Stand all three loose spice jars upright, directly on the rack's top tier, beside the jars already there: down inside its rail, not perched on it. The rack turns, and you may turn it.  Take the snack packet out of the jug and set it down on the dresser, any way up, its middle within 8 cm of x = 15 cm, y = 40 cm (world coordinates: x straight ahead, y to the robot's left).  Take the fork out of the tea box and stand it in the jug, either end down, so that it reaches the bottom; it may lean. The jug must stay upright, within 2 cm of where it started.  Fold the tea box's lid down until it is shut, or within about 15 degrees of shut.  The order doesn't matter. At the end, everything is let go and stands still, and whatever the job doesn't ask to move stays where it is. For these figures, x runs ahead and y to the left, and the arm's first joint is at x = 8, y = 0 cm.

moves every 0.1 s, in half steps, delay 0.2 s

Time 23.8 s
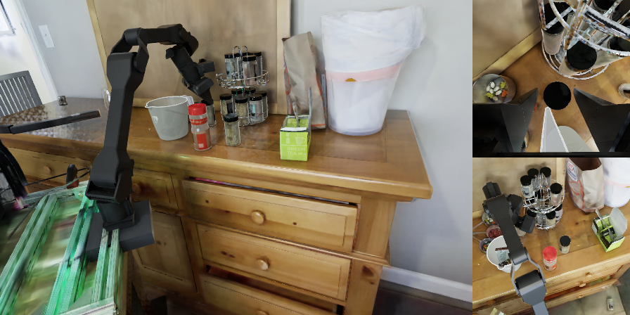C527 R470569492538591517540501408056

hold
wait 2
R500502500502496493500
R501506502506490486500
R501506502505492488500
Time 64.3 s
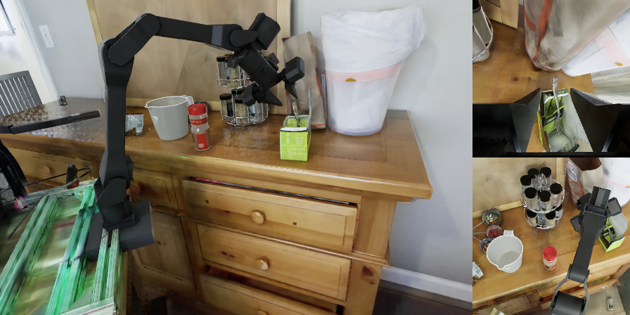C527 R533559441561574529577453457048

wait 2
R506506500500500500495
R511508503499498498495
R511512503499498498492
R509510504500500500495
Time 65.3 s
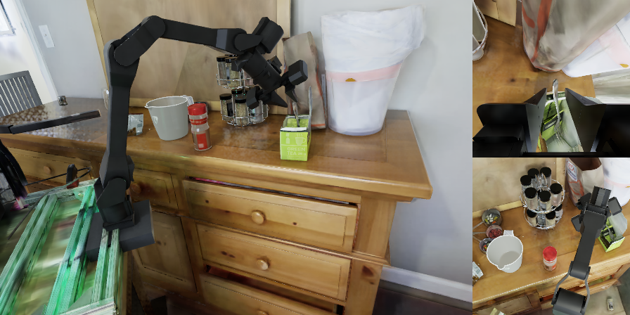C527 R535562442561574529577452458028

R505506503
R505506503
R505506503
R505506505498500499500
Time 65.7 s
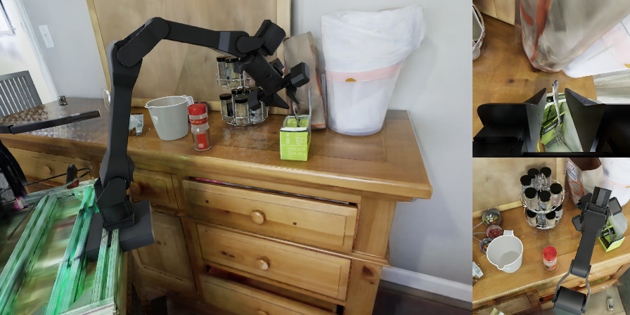C527 R537563442561574529577453458030

R505506505
R505504503
R505504503
R507506502
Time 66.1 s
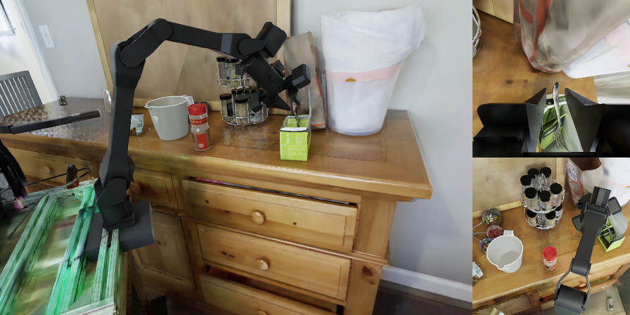C527 R538565443561574529577452459030

R507506502
R505502503
hold
hold
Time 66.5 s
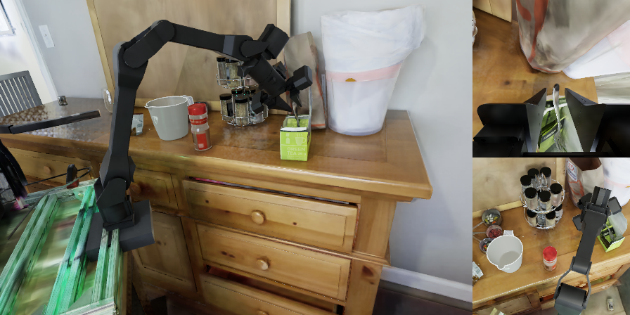C527 R539566443561574529577452459030

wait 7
R500500500500498500494
R499502502500498500494
R500500500500500500488
R500502500500500500494
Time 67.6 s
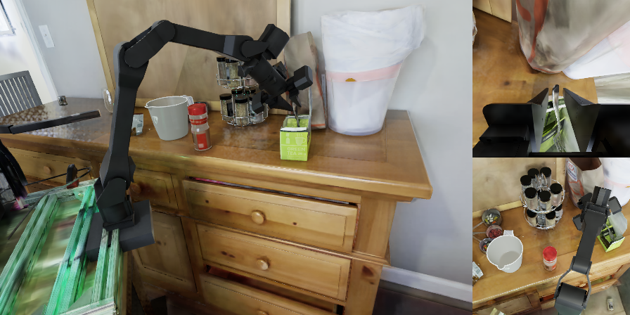C527 R539566443561574529577452459023

R499500498500500500492
R498500501500500500492
R500500500500500500495
R500500500500500500495
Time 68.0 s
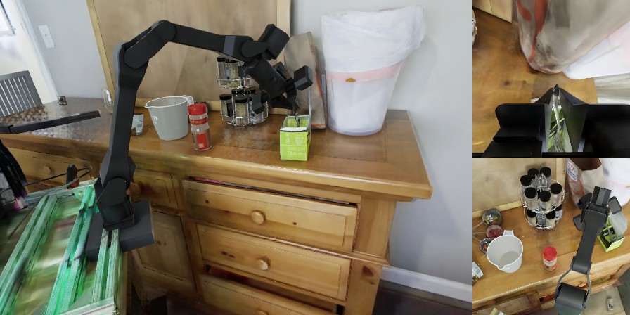C527 R539566443561574529577452459008

R500500500500500500495
R500500500500500500495
R498486501510498499504
R501476502521498500500
R502480499516500500500
R501480502516500500500
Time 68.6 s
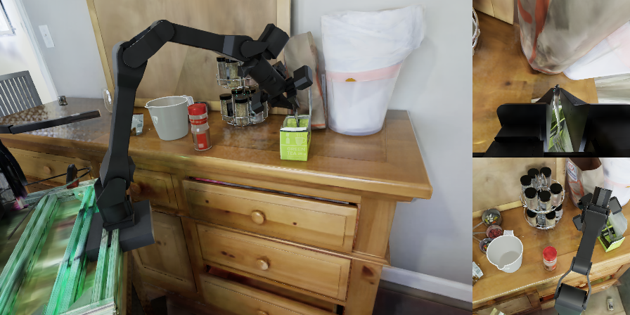C527 R539564444561572532578453458007

R499476502520500499500
R500474500518500499500
R499474502516500500500
R499472502516500500500
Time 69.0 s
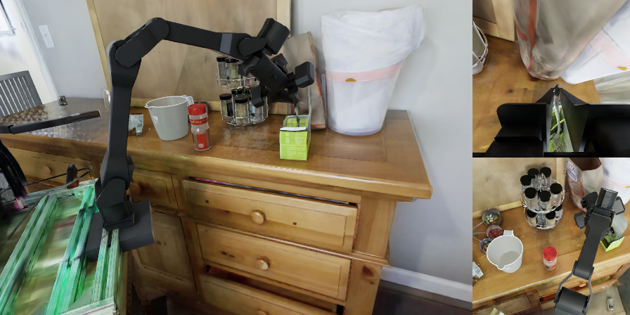C527 R539560444561567541577459452007

R501466502518500499500
R500478500512500499500
R500492500
hold
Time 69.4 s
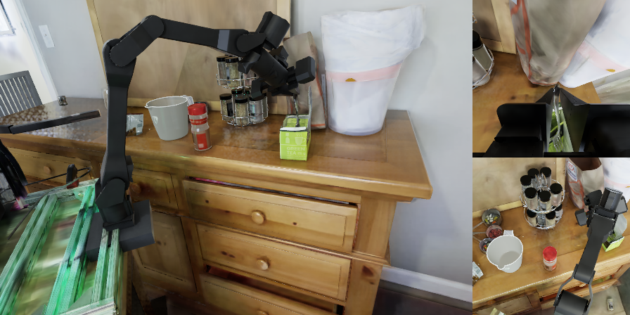C527 R539555444562563548577465447007

hold
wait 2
R479454508508500500500
R424356519527502499500
R371282521539500498500
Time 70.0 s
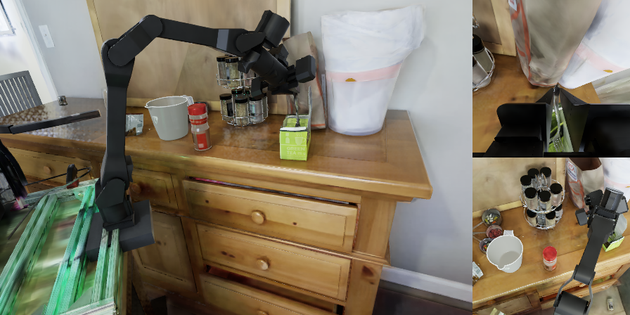C527 R539553444562562549577466446007

R376312509535498499500
R436414501516498500500
R487488499
R502506499
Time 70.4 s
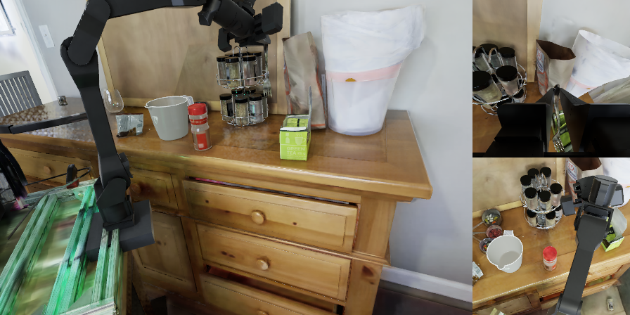C527 R519519447562549561577477440007

hold
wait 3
R494498508
R477500529503496503500
R449504557504490507500
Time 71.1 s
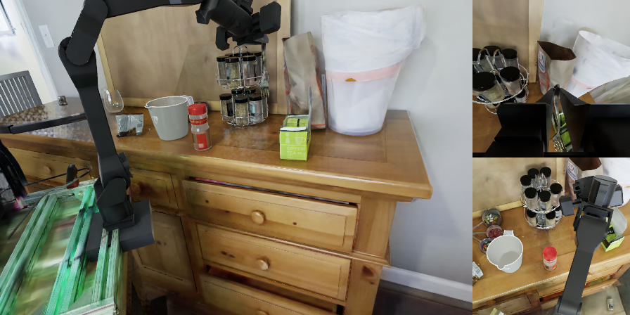C527 R518519447562549561577478440007

R423506581507484509500
R398504596507480509500
R379508604505478511500
R360508601506476513500
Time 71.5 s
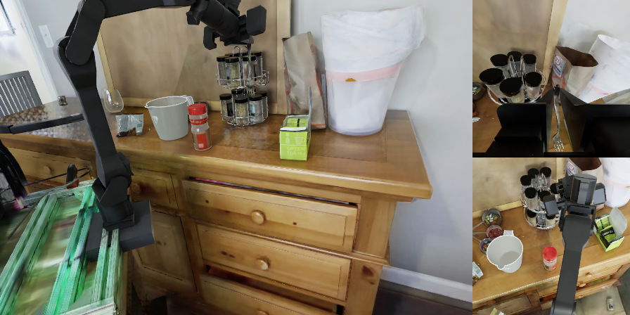C527 R506520460555550567582482446007

R345508592506476515500
R338510582506474515500
R339508565504476514500
R347508548503478512500
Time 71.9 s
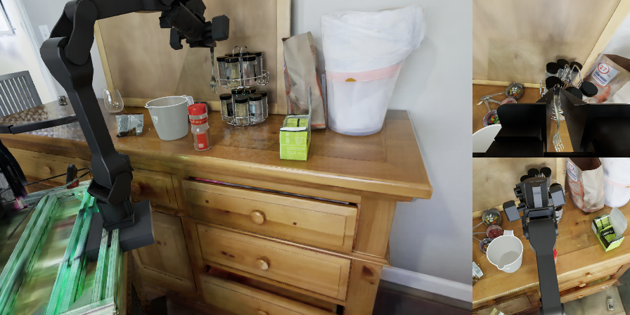C527 R477521480538551577591491461007

R362506534503480512500
R385506521503484510500
R414504511500488508500
R447502504499492504500
